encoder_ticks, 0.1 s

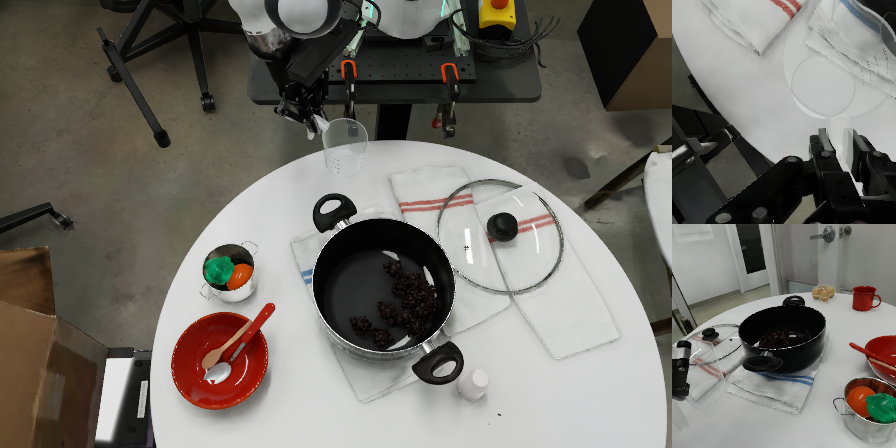R joints -22 5 -17 -158 57 149 35, 298 -185 172, 25 33 -91, 81 -59 0, 13. Camera 894 -162 947, -45 1 -89, 2 100 0
1800,2100,1858,246,2692,3748,2447,13

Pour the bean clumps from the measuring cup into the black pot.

1752,2304,1873,354,2885,3729,2242,0
